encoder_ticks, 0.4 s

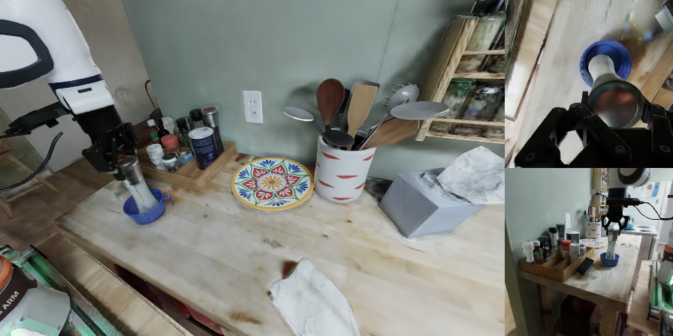R joints -13 -42 15 -168 12 129 54, 302 -2 171, 1 -1 -100, 90 43 0, 61. Camera 104 -494 448, 68 43 -59, 48 -87 -8
1896,1566,2218,131,2186,3511,2667,61

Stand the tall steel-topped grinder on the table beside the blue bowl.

1876,1515,2178,272,2152,3309,2652,21
